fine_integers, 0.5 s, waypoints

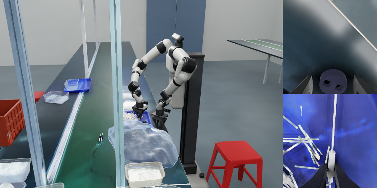R 282 96 18, 1 -1 -100, -85 52 -1, 7. L 156 239 15, 1 0 -100, -70 71 -1, 40. Camera 449 1797 833, -10 -93 -34, -99 10 0
28197,9638,1807,-15349,27395,-198,746,15638,23887,1518,-11927,28989,-52,3960

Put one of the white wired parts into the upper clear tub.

28250,8535,6960,-15030,27627,-216,195,16095,23975,6682,-11882,28983,-60,4008
